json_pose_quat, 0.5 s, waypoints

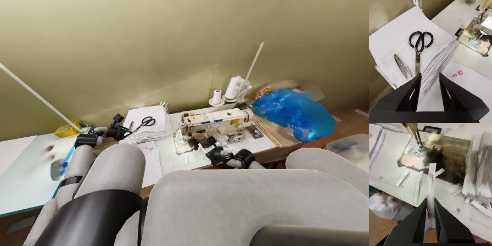R 351 -72 65, 45 42 -79, 57 -81 -11, 16. L 475 433 148, 58 -44 -68, -61 -79 -1, 39. Base. Camera 63 61 669, 68 2 -74, 0 -100 -2
{"right": {"position": [0.351, -0.072, 0.065], "rotation": [0.147, -0.906, -0.269, -0.292], "gripper": 0.016}, "left": {"position": [0.475, 0.433, 0.148], "rotation": [0.123, 0.868, -0.298, 0.377], "gripper": 0.039}, "base": [0.000, 0.000, 0.000]}

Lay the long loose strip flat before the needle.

{"right": {"position": [0.341, -0.012, 0.055], "rotation": [0.146, -0.920, -0.206, -0.299], "gripper": 0.000}, "left": {"position": [0.476, 0.433, 0.147], "rotation": [0.120, 0.868, -0.298, 0.379], "gripper": 0.040}, "base": [0.000, 0.000, 0.001]}
